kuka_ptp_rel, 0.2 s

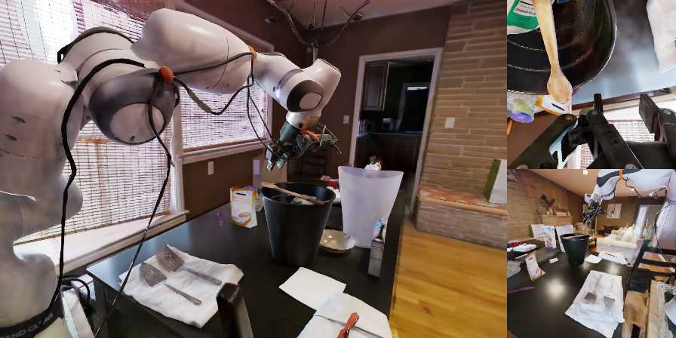R joints -67 40 68 -81 -4 99 -88, 647 -92 389, 5 53 -85, -99 11 1, 42. Camera 19 -610 556, 69 69 -21, 71 -71 1

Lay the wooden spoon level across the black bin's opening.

PTP_REL {A1 -0.17, A2 -0.22, A3 0.01, A4 -0.20, A5 0.19, A6 0.06, A7 0.09}
GRIP(41.5)
